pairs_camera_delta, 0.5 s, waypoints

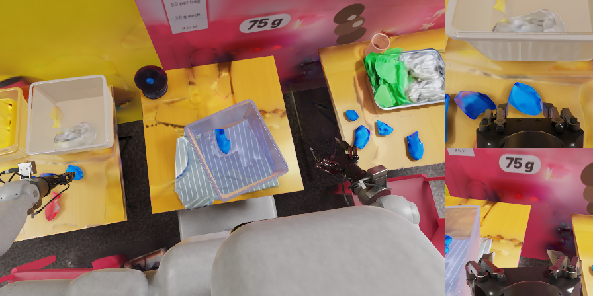R 329 -12 894, -31 -59 75, 92 -38 8, 88. L -610 106 1088, -6 -12 99, 99 -16 4, 54. Camera 1129, 0 -23 -97

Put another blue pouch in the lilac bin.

L: position x=+0 y=+3 z=+47 rotation rx=+0.3 ry=+0.1 rz=-0.1 grip=+34
